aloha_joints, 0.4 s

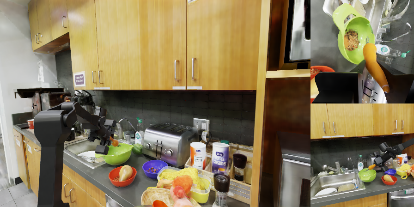R joints 38 104 75 -10 7 -80, 415 301 188, 68 38 -62, 57 25 78, 16. Camera -81 -402 491, 79 61 -12, 61 -79 -2
[0.672, 1.811, 1.311, -0.180, 0.127, -1.404, 0.19]

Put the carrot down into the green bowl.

[0.695, 1.931, 1.170, 0.072, 0.149, -1.398, 0.11]
